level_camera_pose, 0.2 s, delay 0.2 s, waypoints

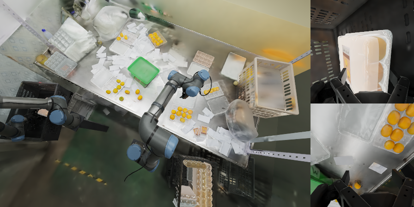R 213 982 397, -34 94 -3, 9 0 -100, 88. L -1247 1304 308, 20 72 66, -22 69 -69, 87. Camera 1223, 0 96 29, 100 0 0
R553746349466594497509500400088 L188826327520572566478569431087

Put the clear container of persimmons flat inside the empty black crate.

R553746349465594498508501400088 L188829325520575563477566428088
